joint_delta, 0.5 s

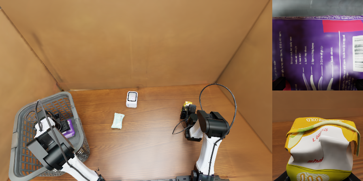R joints -11 126 34 80 1 1, 457 -345 68, 96 -21 -18, -21 -98 0, 46. L joints 46 117 86 -41 5 15, 332 559 74, 29 15 -95, 48 -87 1, 67. Camera -40 59 851, 67 -2 -74, -5 -100 -2

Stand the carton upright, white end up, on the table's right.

R500498499493500501534 L500497499501500495525
